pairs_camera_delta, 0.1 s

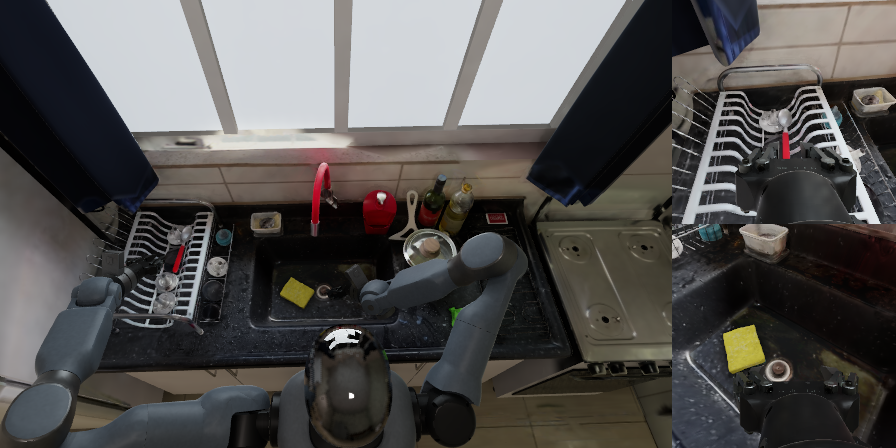R 1 209 1327, -39 1 92, 78 -52 34, 83. L -557 103 1191, 6 -24 97, 100 8 -4, 32. Camera 1232, 0 -54 -84

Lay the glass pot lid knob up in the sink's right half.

R: position x=+33 y=-19 z=-46 rotation rx=+0.5 ry=-1.6 rz=-2.5 grip=+2 | L: position x=+0 y=+0 z=+0 grip=+1
